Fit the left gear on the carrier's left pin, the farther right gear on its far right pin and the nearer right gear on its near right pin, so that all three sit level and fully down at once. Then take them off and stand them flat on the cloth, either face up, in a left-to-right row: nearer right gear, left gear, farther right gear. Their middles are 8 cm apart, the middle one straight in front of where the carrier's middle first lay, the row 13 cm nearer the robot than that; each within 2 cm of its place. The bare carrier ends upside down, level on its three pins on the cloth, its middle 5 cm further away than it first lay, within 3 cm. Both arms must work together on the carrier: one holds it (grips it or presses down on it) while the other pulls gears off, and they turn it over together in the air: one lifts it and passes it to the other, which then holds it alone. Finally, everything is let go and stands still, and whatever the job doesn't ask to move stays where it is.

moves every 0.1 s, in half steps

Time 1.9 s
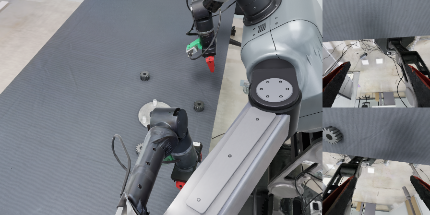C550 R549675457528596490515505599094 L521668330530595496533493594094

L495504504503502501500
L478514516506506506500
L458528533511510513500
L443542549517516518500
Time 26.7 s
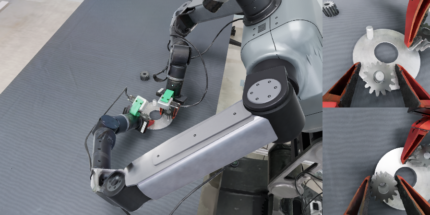C550 R503695407481590462410499543042 L484702409549560563580498439057

R500504500 L491512492
L491510492
L491510492
L491512492
L492510494
L491510492
L491512492
L491512492
L491510492
R502510499 L491510492
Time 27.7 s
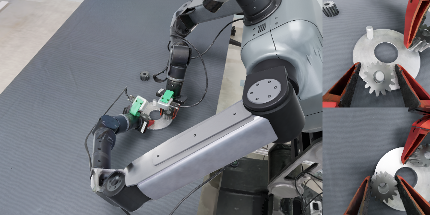C550 R503695407481590462409499542042 L484702409549560563580498439057

R500518500 L491512492
R501524502 L492512494
R503524501 L491510492
R502518499 L491510492
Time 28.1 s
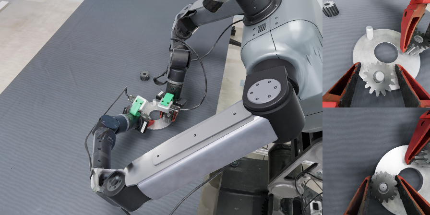C550 R503699407481591462409499542042 L484702409549560563580498439057

R501512497 L491512492
R501506497499500498517 L491510492
R502506499499500498517 L491510492
R502504499500500500513 L491512492
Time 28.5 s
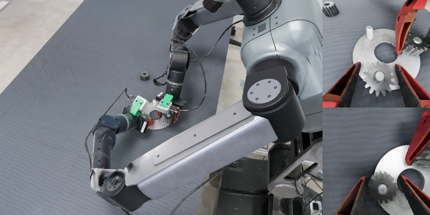C550 R503700407481590462409499542056 L484702409549560563580498439057

R502504499 L491512492
L491510492
L491510492
L491510492
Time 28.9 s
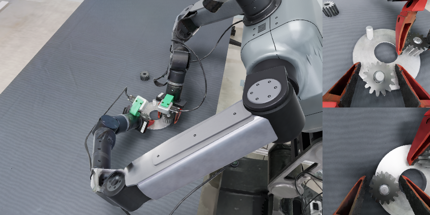C550 R504700406482590462409499542057 L484702409549560563580498439057

R500488500 L491512492
R498476501 L491512492
R498456501 L491510492
R496440501 L491510492
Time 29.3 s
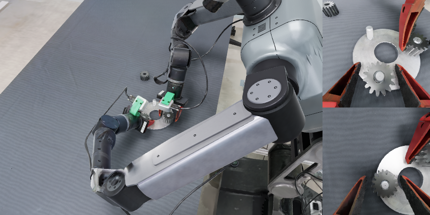C550 R504696407482591462409500542057 L484702409549560563580498439057

R492430501 L491512492
R490426501 L491510492
R490450501 L491510492
R491476499 L491510492
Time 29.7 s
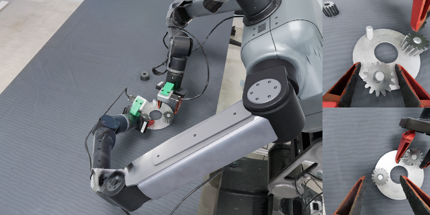C550 R503686407481590462409499542057 L484702409549560563580498439057

R497492499 L491510492
R501496497 L491510492
R503496497 L491510492
R503496497 L491510492
L491512492
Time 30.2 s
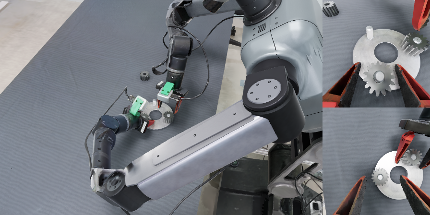C550 R503686407481590462409499542057 L484702409549560563580498439057

L491510492
L491510492
L491512492
R498502505 L491512492
R491510518503498497500 L491512492
R481520538507496496500 L491510492
R468528562509494495500 L491510492
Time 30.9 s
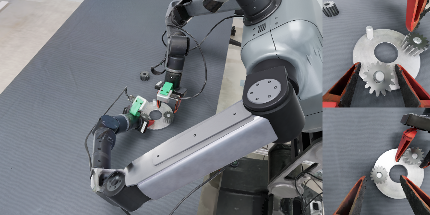C550 R502687409485592463407500537057 L484702409549560563580498439057

R460532581508494493500 L491510492
R453534598508498493500 L491510492
R448532613506500494500 L491510492
R446528622502500495500 L491512492
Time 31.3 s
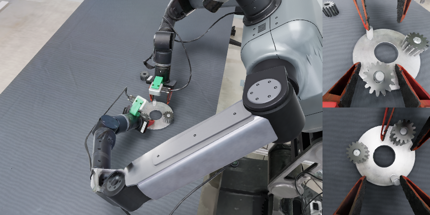C550 R496693423492593465405504531057 L484702409549560563580498439057

R443522631 L492510494
R445514635498508501500 L491510492
R448508634497508503500 L491512492
R452504632498510505500 L491512492
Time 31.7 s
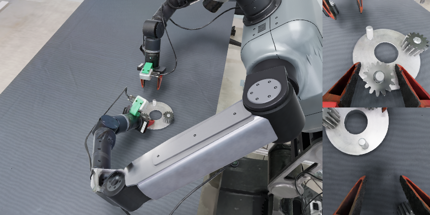C550 R485696447493592462404504529057 L484702409549560563580498439057

R458498620498510507500 L491510492
R466496605499510509500 L491512492
R473494583498510507500 L491510492
R483496556499508504500 L491510492
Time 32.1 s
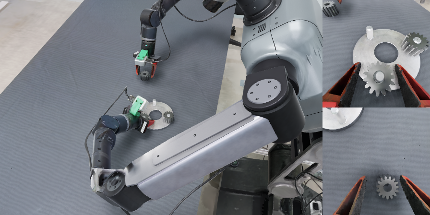C550 R480695463487591460405501533057 L484702409549560563580498439057

R491498530 L491510492
R498500513 L491512492
R499500509 L491510492
R498500507 L491512492
R498502507 L491512492
R498502507 L491510492
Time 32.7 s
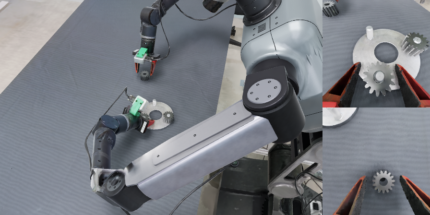C550 R479695465486591460406500534057 L484702409549560563580498439057

R500502506 L491510492
R499500504 L491512492
L491510492
L491510492
L491510492
L491510492
R500512500 L491512492
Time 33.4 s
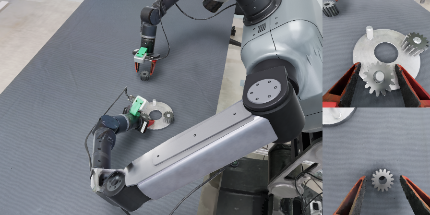C550 R479695466485591461406500534057 L484702409549560563580498439057

R499524498 L491512492
R502530495 L491510492
R506536494 L491510492
R506530492 L491510492
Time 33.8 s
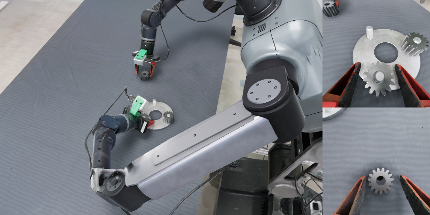C550 R478699467484591461406499535057 L484702409549560563580498439057

R506524492 L491510492
R504514492500498500462 L491512492
R502508493500498500462 L491510492
R502506493500498500476 L492510494
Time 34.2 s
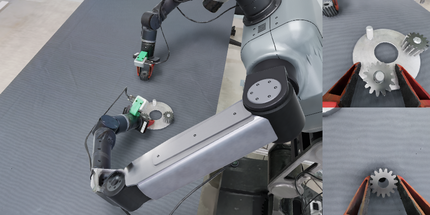C550 R478701467485591461406499535042 L484702409549560563580498439057

R502506493500498500479 L491510492
R502506493499500498479 L491510492
R502506493499500498479 L491512492
R502494493 L491512492
R502480495 L491510492
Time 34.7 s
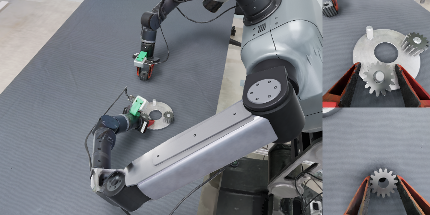C550 R478701467485591461406500535042 L484702409549560563580498439057

R501458497 L491512492
R499440498 L491510492
R492434501 L491510492
R489442506 L491510492
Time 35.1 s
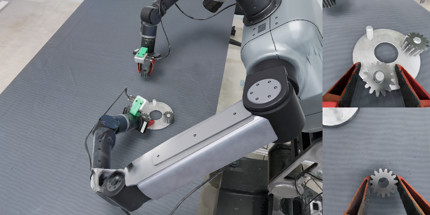C550 R480694466487591461406501533042 L484702409549560563580498439057

R491464505 L491512492
R494478502 L491510492
R498488501 L491510492
R498488501 L491512492
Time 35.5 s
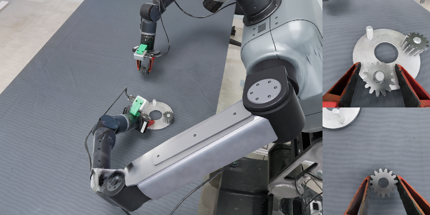C550 R479691466486591461406500534042 L484702409549560563580498439057

R496490501 L491512492
R496490501 L491510492
R498492501 L491510492
R500494500 L491510492
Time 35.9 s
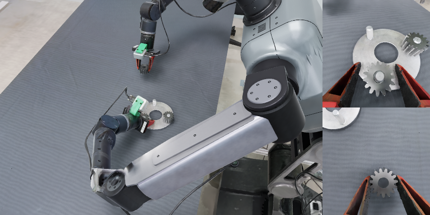C550 R479690466486591461406500534042 L484702409549560563580498439057

L491510492
L491512492
L491510492
L491510492
R501502491 L491510492
R507506466502498499490 L491512492
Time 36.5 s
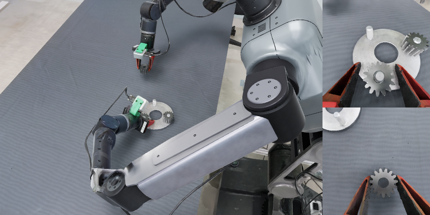C550 R479690466485591461406500535042 L484702409549560563580498439057

R517512433503496497490 L491510492
R528516397503492497490 L491512492
R535514374501490497490 L491510492
R540510364497492499490 L491510492
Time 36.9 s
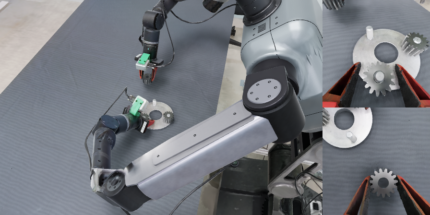C550 R483691449487592464407501536042 L484702409549560563580498439057

R542504368496494501490 L491510492
R539500379495494504490 L491512492
R534498402495494504490 L491512492
R526498434496494501490 L491510492
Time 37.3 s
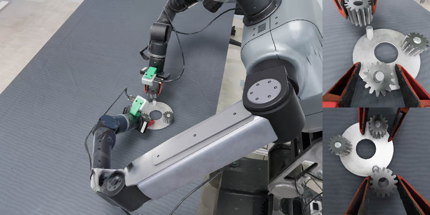C550 R489690430485591462406500535042 L484702409549560563580498439057

R514502466 L491510492
R504504488 L491510492
R502504495 L491510492
R502504495 L491512492
R502504495 L491510492
R502504495 L491510492
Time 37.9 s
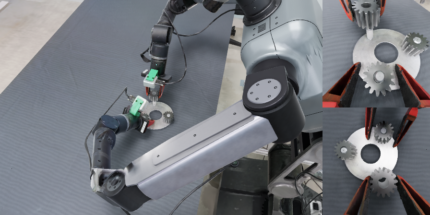C550 R490690428486591461406500534042 L484702409549560563580498439057

R502504495 L491512492
R501502497 L491512492
L491510492
L491512492
L491510492
R500502500 L491510492
R501504502 L491512492
R501506502 L491510492
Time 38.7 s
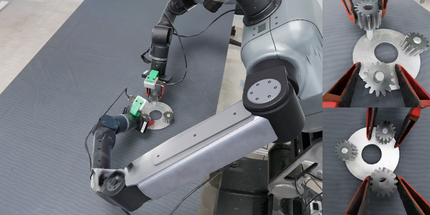C550 R491691427486591461406500534042 L484702409549560563580498439057

R501508502 L491510492
R499506503 L491510492
R501506502 L491510492
R499506503 L491510492
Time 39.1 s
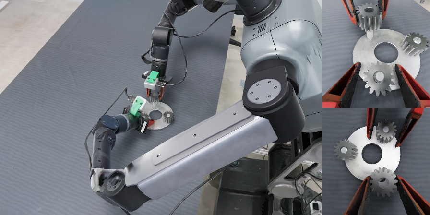C550 R491691427486591461406500534042 L484702409549560563580498439057

R499506503 L491512492
R499504503 L491512492
L491510492
L491510492
L491512492
L491510492
L491510492
L491510492
L491512492
R500502500 L491512492
R500504500 L491510492
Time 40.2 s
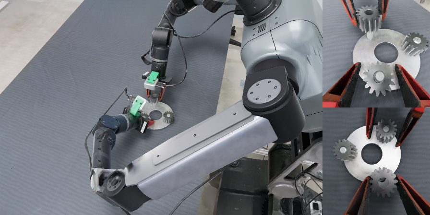C550 R491692427486591461406500534042 L484702409549560563580498439057

R500506500 L491510492
R500506500 L491510492
R500506500 L492510494
R501506502 L491512492
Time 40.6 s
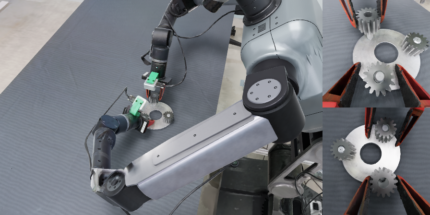C550 R490693427485591461406500534042 L484702409549560563580498439057

R501506502 L491510492
R502508499 L491510492
R503508501 L491510492
R503510501 L491512492
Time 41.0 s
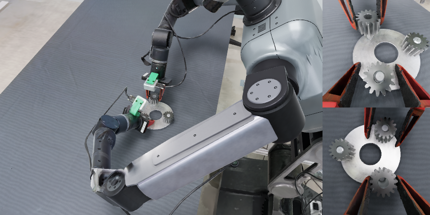C550 R490694427485590460406499534042 L484702409549560563580498439057

R503508503 L491510492
R503504501 L491510492
L491510492
L491510492
L491510492
L491510492
L491512492
L491512492
L491510492
R499510503 L491510492
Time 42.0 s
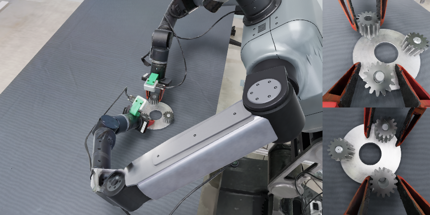C550 R490694427485591460406499534042 L484702409549560563580498439057

R499520503 L491512492
R498526501 L491510492
R500526500 L491510492
R500520500 L491512492
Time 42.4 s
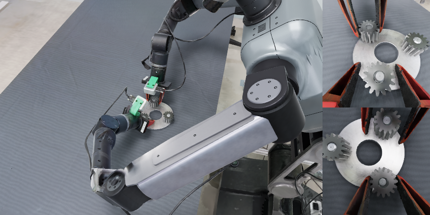C550 R490699427485591460406500534042 L484702409549560563580499439057

R500514500 L491512492
R498508501500500500517 L491510492
R498508501500502500517 L491510492
R500506500500502500513 L491510492
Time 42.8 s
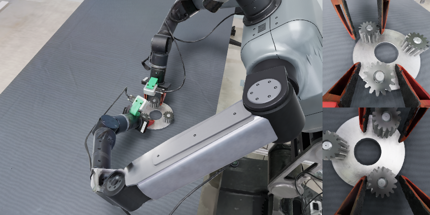C550 R490700428485591461406499534056 L484702409549560563580499439057

L491510492
L491510492
L491512492
L491510492
R501488497 L493510492
R499476498 L491512492
R498456501 L491512492
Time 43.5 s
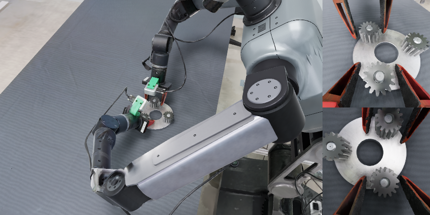C550 R491698427486591460406500534057 L484702409549560563580499439057

R495440504 L491510492
R493444504 L491510492
R490456508 L491512492
R494476506 L491510492
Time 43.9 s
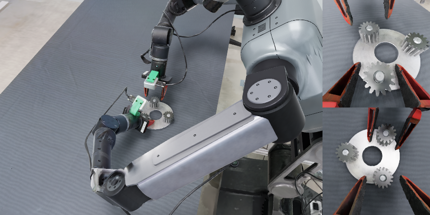C550 R490690426486591460406500534057 L484702409549560563580499439057

R496488506 L491510492
R498494505 L491512492
R498496505 L491510492
R498496505 L491510492
R499498504 L491510492
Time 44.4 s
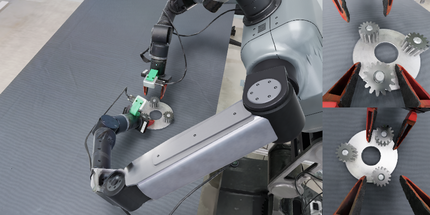C550 R490689427485591460406499534057 L484702409549560563580499439057

L491512492
L491512492
L491510492
L491510492
R506504492496500501500 L491510492
R517514469489504506500 L491510492
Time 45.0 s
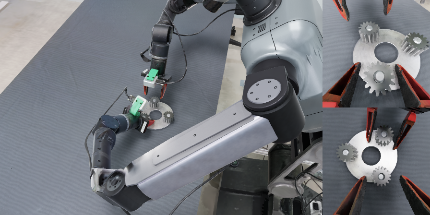C550 R490689426483590459406498535057 L484702409549560563580499439057

R537524441479506512500 L491512492
R565530417470506512500 L491512492
R578522412465506508500 L491510492
R577512421466504505500 L491512492
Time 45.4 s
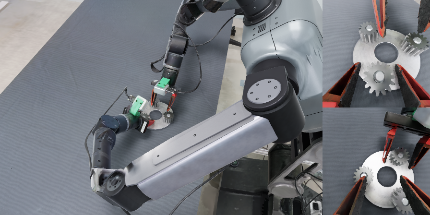C550 R498690411471577444409496541057 L484702409549560563580499439057

R557506449477504501500 L491512492
R535508478490502497500 L491510492
R515506493 L491510492
R504504499 L491510492
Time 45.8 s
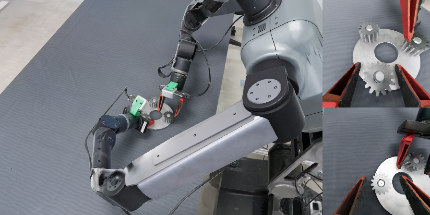C550 R503691407471573439409499542057 L484702409549560563580499439057

R503502497 L491512492
R503502497 L491510492
L491510492
L491510492
L491510492
L491510492
R499510498 L491512492
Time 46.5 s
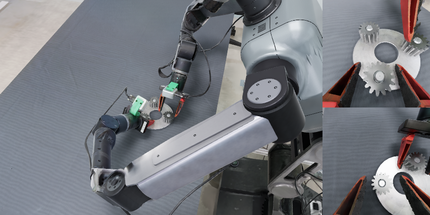C550 R504691407471573439409499542057 L484702409549560563580499439057

R501520497 L491510492
R502528499 L493510492
R500530500 L491510492
R500528500 L491510492
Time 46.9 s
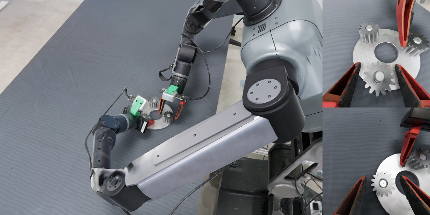C550 R504695407471573439410500543057 L484702409549560563580499439057

R499526498 L491510492
R501520497 L491512492
R499516498 L491512492
R499510498500500500463 L491510492
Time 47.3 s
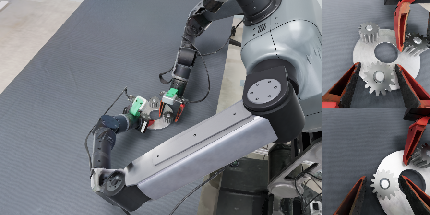C550 R504699407471573439410500543051 L484702409549560563580499439057

R499504498500500500463 L491512492
R499502498500498500477 L491510492
R501502497500498500479 L491510492
R501502497500500500479 L491510492
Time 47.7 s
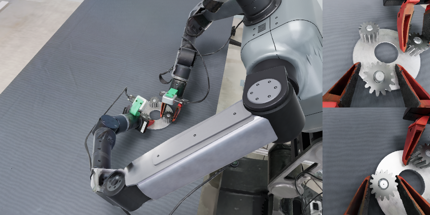C550 R504699407470573439410499543042 L484702409549560563580499439057

R501502497500500500479 L491510492
R502494499 L491510492
R501486502 L491512492
R499476503 L491510492
R500466500 L491510492
R499456498 L490510491
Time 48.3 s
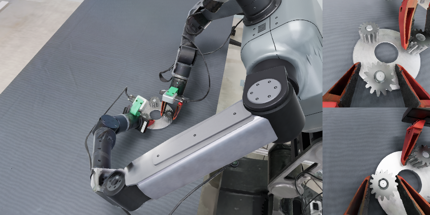C550 R504697408470574440410499543042 L484702409549560563579499439057

R499452498 L490510491
R497448499 L490512491
R497446499 L490512491
R492460501 L490510491
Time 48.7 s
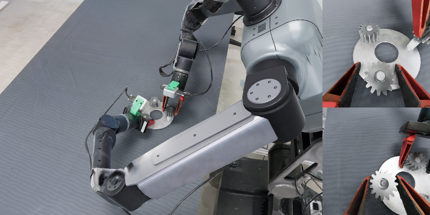C550 R505689407472574439410500543042 L484702409549560563579499439057

R490478501 L490510491
R492490503 L490512491
R494490502 L490512491
R494490502 L490510491
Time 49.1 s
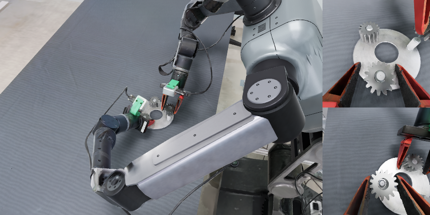C550 R504688407471574439409500542042 L484702409549560563579499439057

R494490500 L490510491
R496492499 L490512491
R498496501 L490512491
L490510491
